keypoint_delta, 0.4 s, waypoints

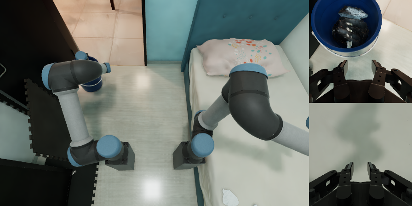R 797 796 180, 0 100 0, 52 0 -85, 30. L -552 1057 897, -18 92 35, 89 0 46, 50. Camera 1493, 2 88 47, 100 -2 0

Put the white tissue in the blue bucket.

R500500500500500500500500500 L601482399500492515490492513
